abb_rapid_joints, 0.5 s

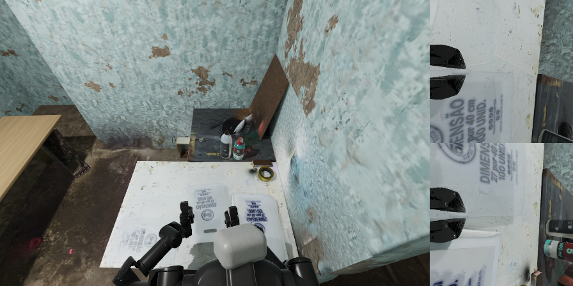R joints -4 -14 36 -115 -42 44 -50, 458 -35 76, 76 6 -64, 9 -100 0, 9. L joints -10 49 -37 -113 72 21 51, 496 240 81, 77 6 -64, 8 -100 1, 9. Camera -59 78 1353, 67 -3 -75, -5 -100 0
T_ROB_R: MoveAbsJ [-4.1,-14.4,36.3,-114.6,-42.1,44.1,-49.8], vmax, fine, tool0;
T_ROB_R: g_MoveTo 9.0;
T_ROB_L: MoveAbsJ [-9.6,48.9,-36.6,-112.9,72.1,20.9,51.4], vmax, fine, tool0;
T_ROB_L: g_MoveTo 9.0;

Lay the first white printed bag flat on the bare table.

T_ROB_R: MoveAbsJ [-7.2,-14.1,40.8,-108.6,-42.4,39.3,-49.7], vmax, fine, tool0;
T_ROB_R: g_MoveTo 0.0;
T_ROB_L: MoveAbsJ [-8.7,49.3,-36.6,-109.0,70.6,18.8,47.6], vmax, fine, tool0;
T_ROB_L: g_MoveTo 0.0;
